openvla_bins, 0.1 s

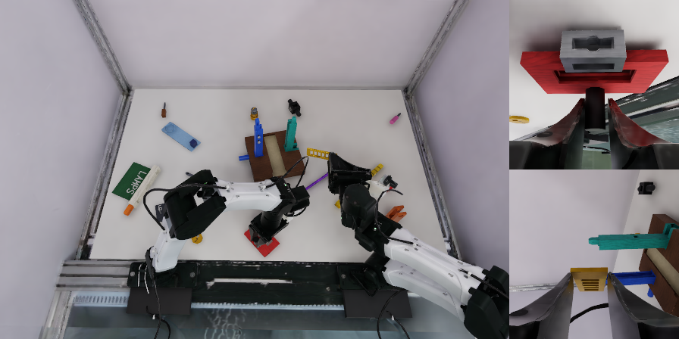R 223 -26 888, 9 -81 58, 9 59 80, 31. L 10 217 981, -11 58 81, 66 65 -38, 18. Camera 990, -1 -49 -87

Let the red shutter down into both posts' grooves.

128 128 128 128 128 128 0 128 123 123 130 128 128 0
